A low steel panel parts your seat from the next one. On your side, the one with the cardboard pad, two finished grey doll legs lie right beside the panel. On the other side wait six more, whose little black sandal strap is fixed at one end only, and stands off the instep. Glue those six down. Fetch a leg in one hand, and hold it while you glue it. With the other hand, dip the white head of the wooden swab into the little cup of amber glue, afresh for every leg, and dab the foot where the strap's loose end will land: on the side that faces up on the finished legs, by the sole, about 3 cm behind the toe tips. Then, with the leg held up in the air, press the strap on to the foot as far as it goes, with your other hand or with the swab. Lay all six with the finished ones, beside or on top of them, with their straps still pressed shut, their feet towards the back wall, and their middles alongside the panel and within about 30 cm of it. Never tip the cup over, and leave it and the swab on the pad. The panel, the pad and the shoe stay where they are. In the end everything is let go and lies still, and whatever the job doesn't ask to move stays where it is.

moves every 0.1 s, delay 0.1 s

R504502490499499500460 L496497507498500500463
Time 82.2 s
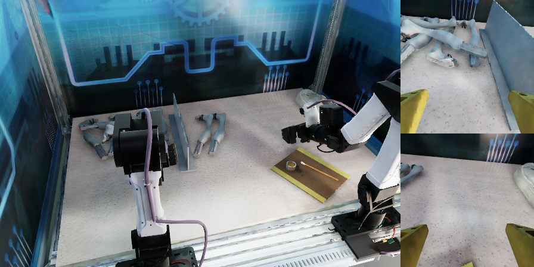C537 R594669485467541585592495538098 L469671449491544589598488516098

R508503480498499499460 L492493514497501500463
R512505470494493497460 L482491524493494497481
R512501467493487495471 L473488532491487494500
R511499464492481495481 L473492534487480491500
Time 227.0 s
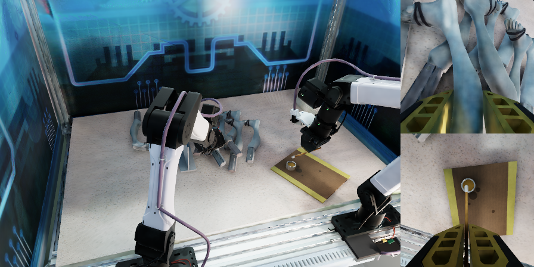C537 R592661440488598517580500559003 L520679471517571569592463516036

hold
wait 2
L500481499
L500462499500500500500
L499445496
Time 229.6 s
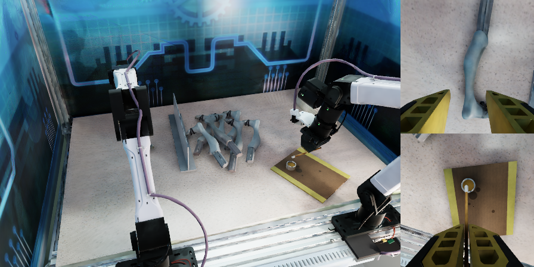C537 R592661440488598517580500559003 L443667489487593534595502530042

L504506496496503499500
L503506496496503499500
L503506495496503499500
L504507494496502499500
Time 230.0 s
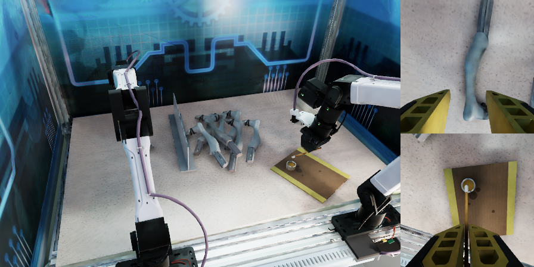C537 R592661440488598517580500559003 L442667490487593535596503529042

L504506492496501499500
L504506494497501499500
L503505495497500499500
L503505496
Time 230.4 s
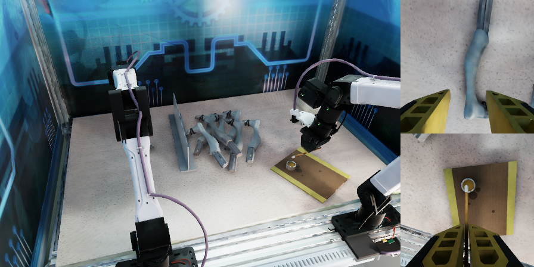C537 R592661440488598517580500559003 L442668489487593533596503528042

L503504497
L502502499
L501502500
hold
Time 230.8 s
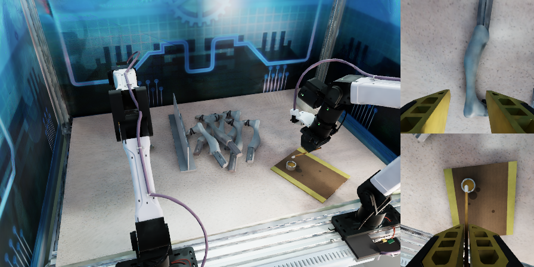C537 R592661440488598517580500559003 L443669488488594531596503528042

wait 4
L501505503500500500508
L502509506501501500508
L503516508500501500505
L503519510
L504522512500501500500
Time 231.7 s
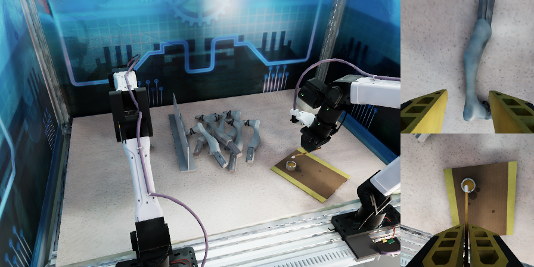C537 R592661440488598517580500559003 L443673487489595529596503528049

L505522513501501500500
L504521511501501500500
L503516511502501500500
L502511511502500501500
